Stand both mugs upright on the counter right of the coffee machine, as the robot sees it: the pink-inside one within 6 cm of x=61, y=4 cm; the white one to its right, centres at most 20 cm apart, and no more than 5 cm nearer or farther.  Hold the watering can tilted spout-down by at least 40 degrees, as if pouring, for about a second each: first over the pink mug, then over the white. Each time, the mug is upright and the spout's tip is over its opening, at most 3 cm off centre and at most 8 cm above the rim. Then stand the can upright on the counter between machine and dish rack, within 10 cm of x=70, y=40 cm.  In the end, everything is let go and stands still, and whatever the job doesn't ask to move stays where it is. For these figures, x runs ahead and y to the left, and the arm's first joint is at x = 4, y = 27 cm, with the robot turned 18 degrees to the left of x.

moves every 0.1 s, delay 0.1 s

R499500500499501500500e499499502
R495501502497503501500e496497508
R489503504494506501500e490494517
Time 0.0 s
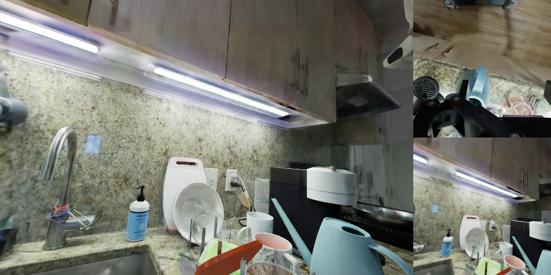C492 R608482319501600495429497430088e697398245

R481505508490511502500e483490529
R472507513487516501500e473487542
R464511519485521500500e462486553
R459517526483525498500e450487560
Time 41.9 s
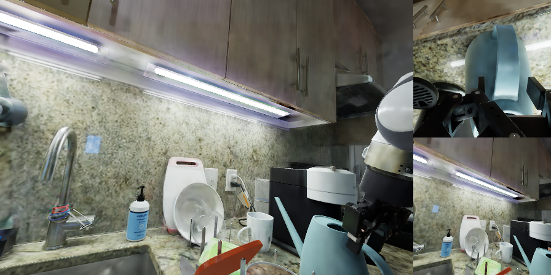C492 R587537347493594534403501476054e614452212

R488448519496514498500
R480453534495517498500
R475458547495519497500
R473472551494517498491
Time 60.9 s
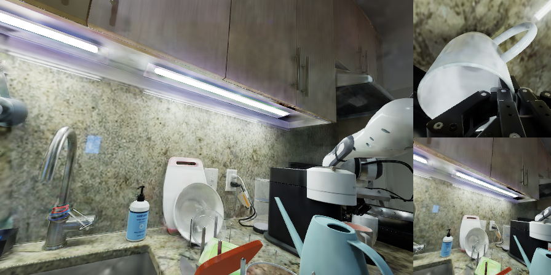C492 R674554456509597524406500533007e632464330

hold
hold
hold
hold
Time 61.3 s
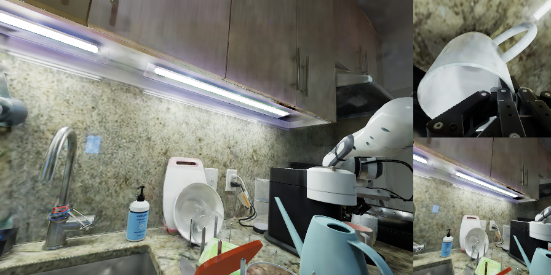C492 R674554456508597525406500533007e632463330

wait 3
R500502500
R500503500
R500503500500500500538
R501502500500500500538
R501501501500500500536
R502503500500500499527
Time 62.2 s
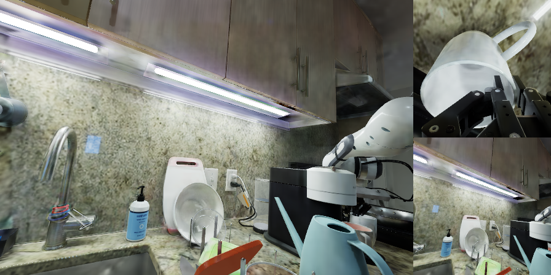C492 R674553456508597525406499533027e632463330

R502504499500500499518
R503505499500500499509
R502505499
R501504500
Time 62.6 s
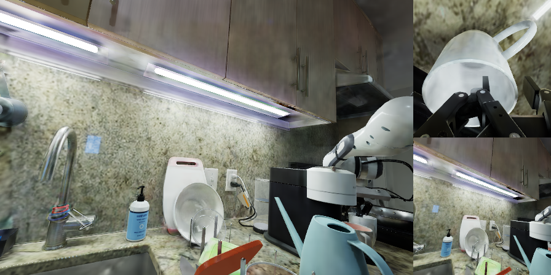C492 R674553456508597525406499533045e632463330

R500503501
R500502501
R500502501
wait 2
R498485495500501498509
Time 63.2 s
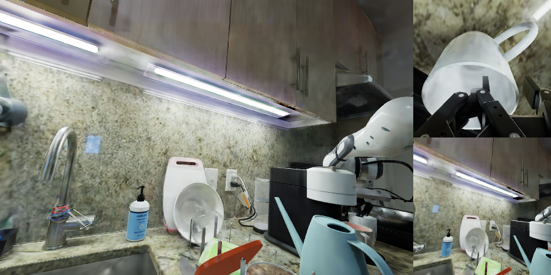C492 R674554455508597525406499533045e631463329

R495468490500502497509
R490451476500503494506
R485440462499505492500
R480439445497506492500
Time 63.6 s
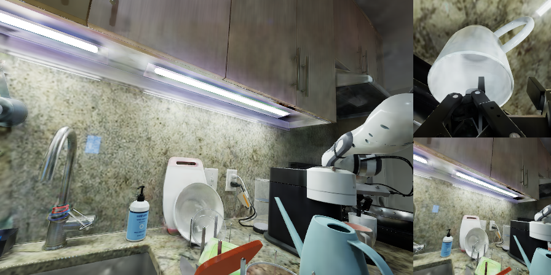C492 R673545454514595527406505533054e626460324

R477443433497507493500
R480456430496506495500
R485467432496504497500
R489475436496503499500
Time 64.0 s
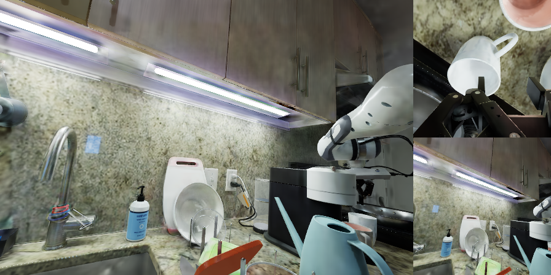C492 R665530439524594526407513535054e614453311

R495483452497503500500
R495485454497502502500
R494486453497500502500
R492485448497498503500
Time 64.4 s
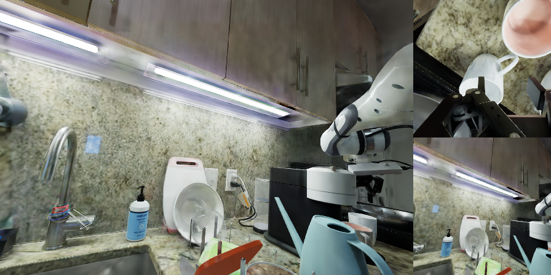C492 R663527427526593525408516536054e607449299

R492486457498498503500
R489488455498496504500e494474461
R488490454498495504500
R487490450498494505500
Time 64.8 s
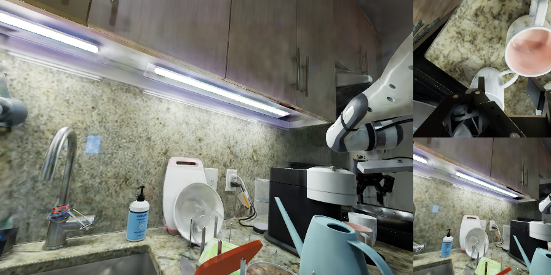C492 R661525415525594524407517532054e604445289

R488491461499495505500
R485493460499495507500
R483494459499494508500
R481495455499493509500
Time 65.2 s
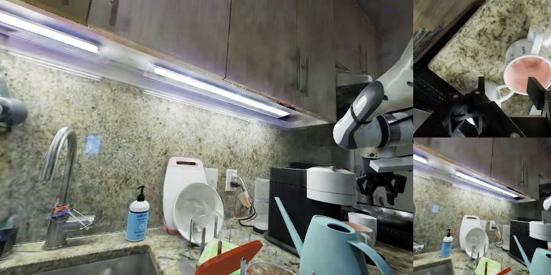C492 R658524405524594523405517528054e602442279

R484494464500494508500
R480495463500494508500
R477496462500493508500
R473497459499492509500
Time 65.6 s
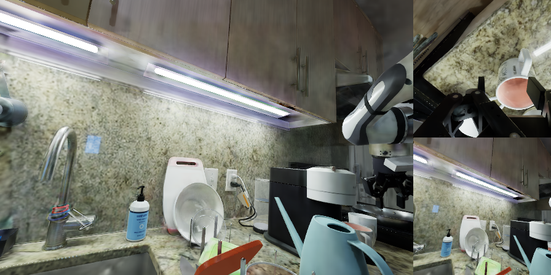C492 R653525392519595523403514520054e602438267

R478496468500494508500
R474496468499494508500
R471496469499493508500
R466496466499492508500
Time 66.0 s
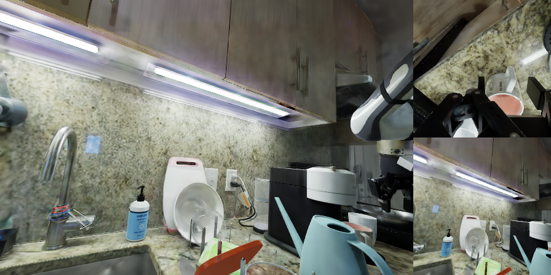C492 R647525383514596523402512513054e603436256

R471495473499494508500
R468495473498494507500
R465495473498493507500
R460495471497493508500
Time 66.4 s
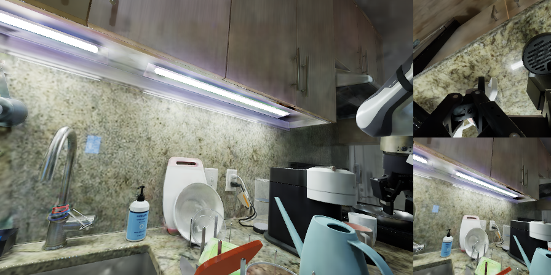C492 R640525376511597524401510506054e605435248

R467495476497495507500
R464495476497495507500
R461495476497495507500
R456494475497495507500
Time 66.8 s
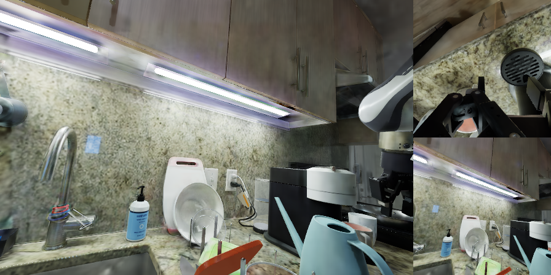C492 R630525369508597523400509498054e607434239

R464494480497497507500
R462494479497497506500
R461494478497497506500
R455494476497496506500
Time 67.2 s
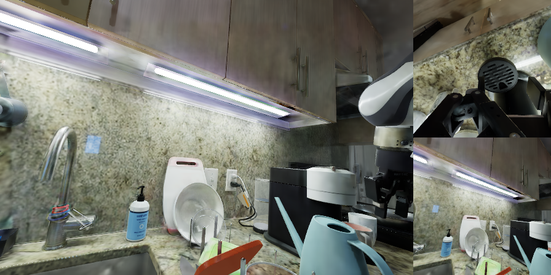C492 R619525363504597522401507490054e610434232

R462493481497498505500
R459493481497498505500
R457493481497497505500
R453493480497496505500
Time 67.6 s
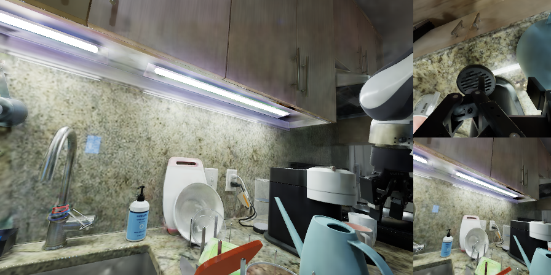C492 R609525357502598521401505484054e613434227

R462494484497498504500
R463495484497498504500
R466497485497499503500
R467498485497499503500
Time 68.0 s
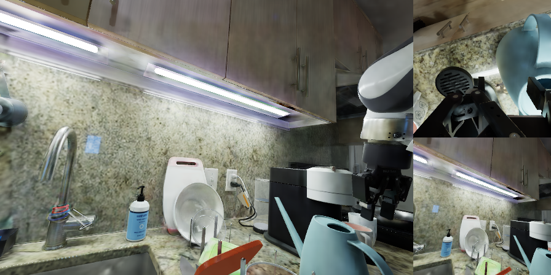C492 R600524352499598520402504479054e615434224

R469498486497499503500
R476497489497500503500
R479497490498500503500
R481497491498501503500
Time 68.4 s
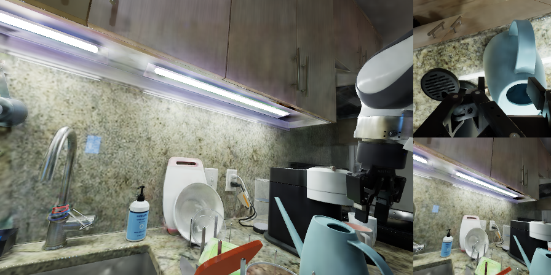C492 R594525350498598519403503475054e616434222

R481498491497501503500
R481498491497501503500
R481497492497501503500
R481497492498501503500
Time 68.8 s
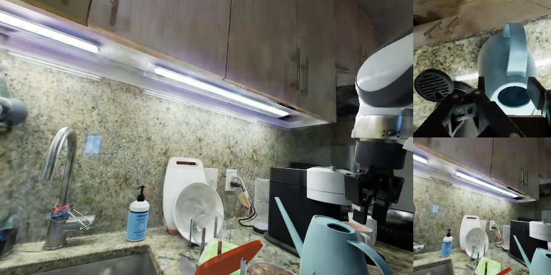C492 R591525348498598519404503473054e616434221

R481497492498501503500e501501498
R484497493498502503500
R487497494498502503500
R490496496498503503500
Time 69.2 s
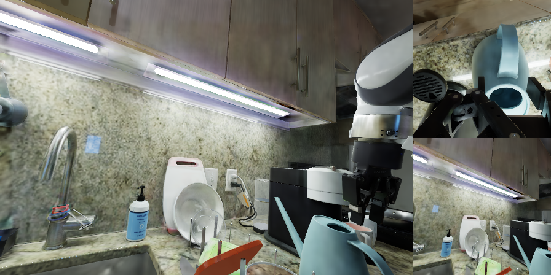C492 R589525347497598519404502472054e616434221

R491496497498503503500
R491496497498503502500
R492496497498503502500
R493496498499502502500
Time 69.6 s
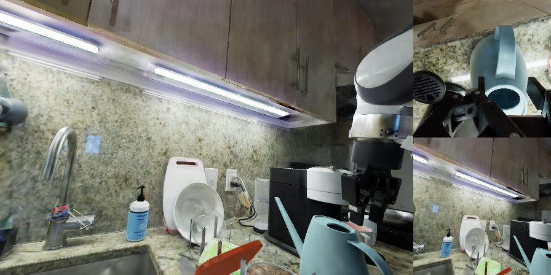C492 R588525346496598518404501473054e616434221

R495496500
R498497501
R500497501
R501498501
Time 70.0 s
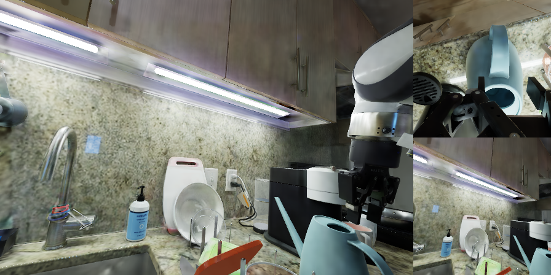C492 R587525346495598517403500474054e616434221

hold
hold
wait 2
R501516501
R500531502
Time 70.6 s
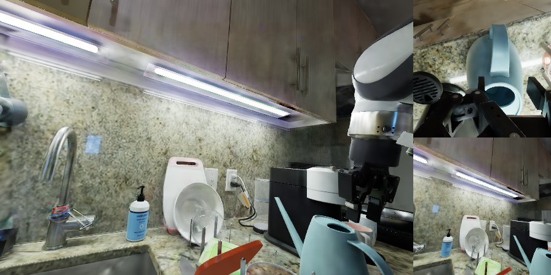C492 R586524346495598517403499475054e616435221

R501534503
R504541507
R504544510501499498500
R503536510
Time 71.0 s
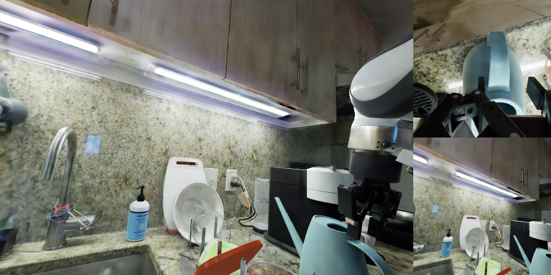C492 R586535345495599516403499476054e613437223

R502533510
R500530510
R499521509502498500460
R500514508503498500460
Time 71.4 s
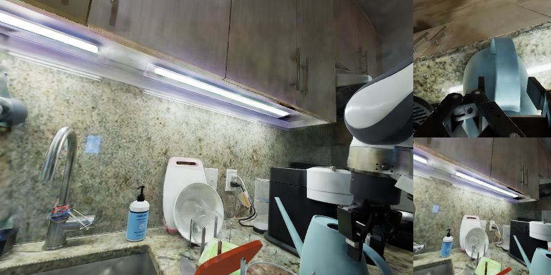C492 R587544346496599515403499477050e610440225

R500507507503498500460
R500504506502498500460
R500503505502498500469
R500503505502498500472
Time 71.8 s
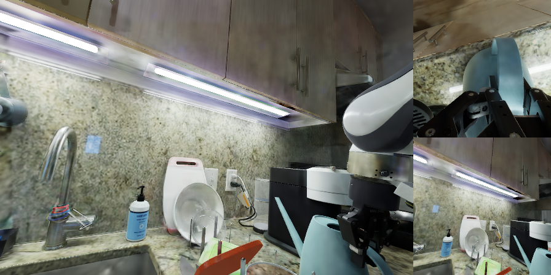C492 R586545347496599516403500477028e609441226

R500503504502498500472
R501503503501499500472
R501503501
R501503500
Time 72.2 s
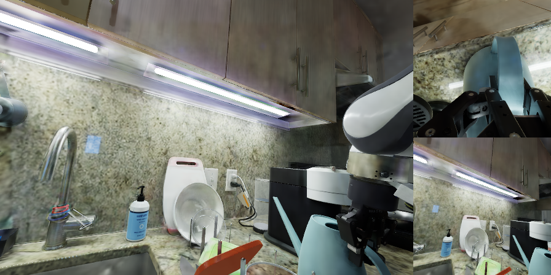C492 R586545348496598518403500475028e609441226

R501503498
R501503498
R501495497
R501487497
R501468497
R501448497
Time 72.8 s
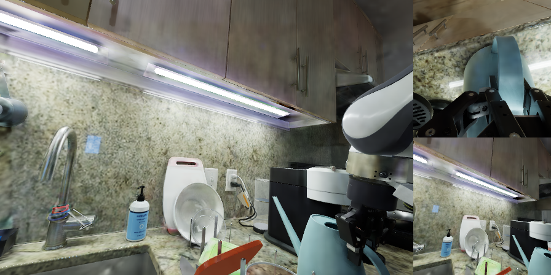C492 R587544349496598519403501475028e610440226

R499451495
R497462491498501501490
R498479488497502501490
R500488488497502500490
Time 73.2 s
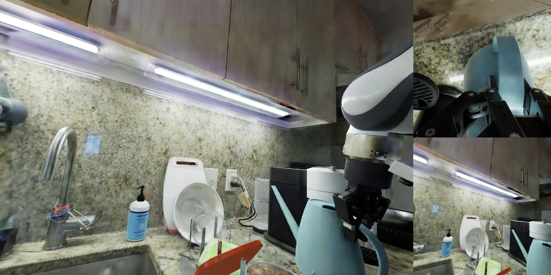C492 R586535350495598519404500473028e611438226

R501490489
R501489490
R500490491
R500492493
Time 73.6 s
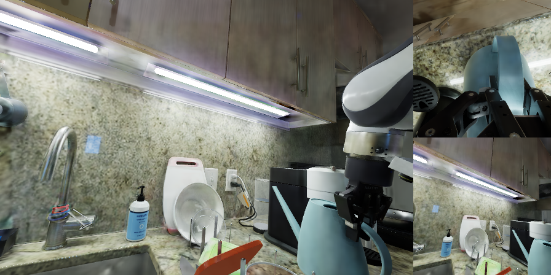C492 R587533349496598518403501475028e612437225

R501496496
R502499498
hold
hold
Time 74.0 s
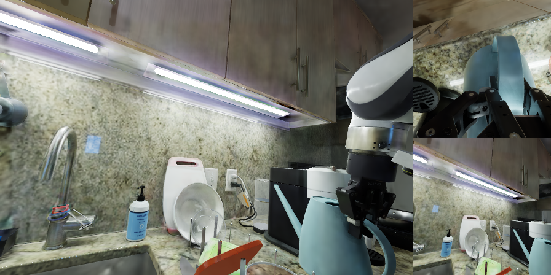C492 R587532347496599517403500475028e614435224

hold
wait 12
R500485499
R501471496
R504451489
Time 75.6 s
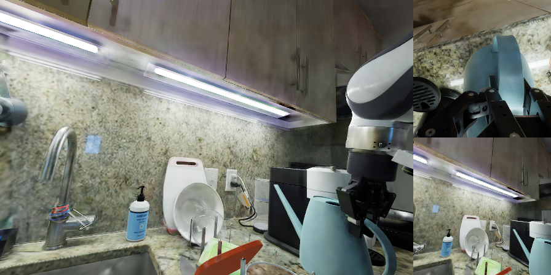C492 R587529348496598517403501475028e615434223

R506437481499502500490
R510430474499504500490
R514428471499505499490
R520430470499507499490
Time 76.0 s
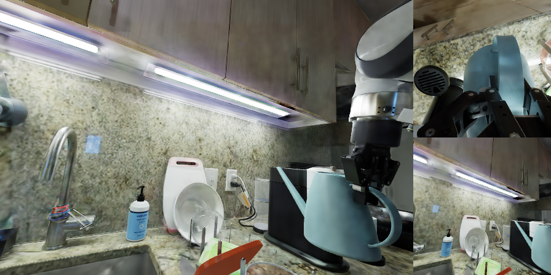C492 R589509344496599516403500476028e621431218

R524432471500509498490
R530436473500512497490
R534439475500514496490
R535449481499516495490
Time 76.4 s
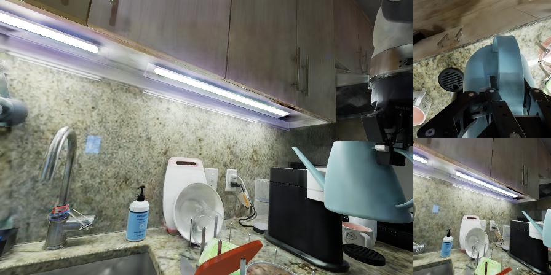C492 R598491338499599514401501483028e627429213

R535457486498518495490
R535471495496518495490
R536481504494519494490
R534494514491518495490
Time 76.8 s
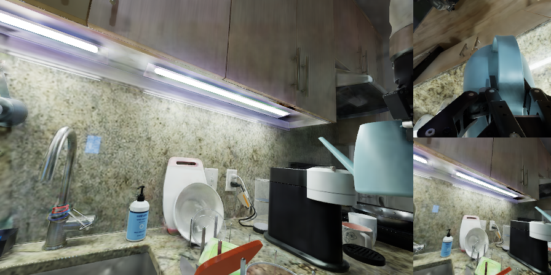C492 R612479335506599510400506502028e627429214

R531502521488517496490
R524506522487514498490
R518512525485512500490
R513516527484510502490
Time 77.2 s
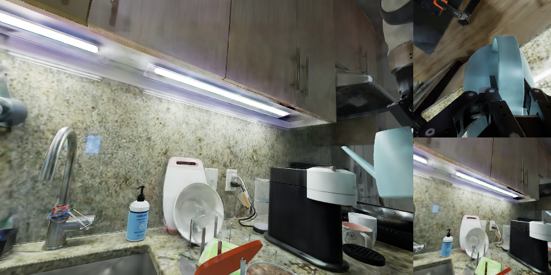C492 R625482342510599499402510517028e622425225

R511519528483509503490
R502513520486506503490
R500514521485505504490
R499516523484504506490e513472565
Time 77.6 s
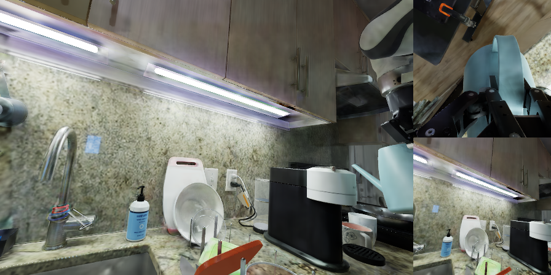C492 R632487350508599486403511523028e620418240

R499518524483503507490
R500519525482503508490
R498516523482502509490
R495511520484501509490
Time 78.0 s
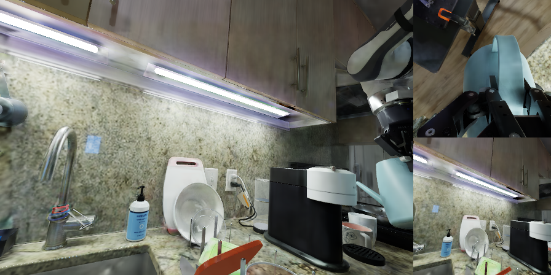C492 R636495357502596473404510526028e623412258

R492507516486500509490
R489504511487499508490
R488503507488499507490
R488502504489499506490
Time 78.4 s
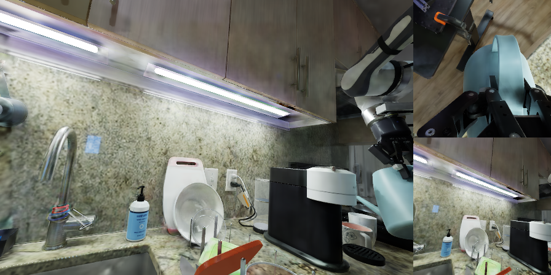C492 R638499364494592461404505528028e629408275

R489502502490499505490
R490502500491498504490
R490502498492498503490
R489502497490498503490
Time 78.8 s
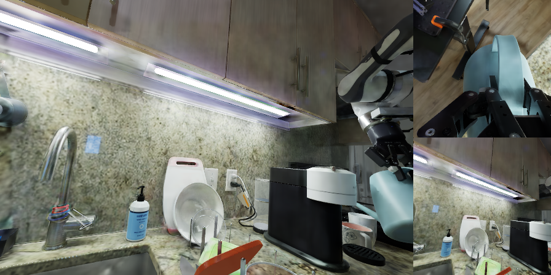C492 R639501366490589456404503528028e632409283

R489503497488499504490
R489502496489499504490
R490502496492499503490
R489501494494499502490
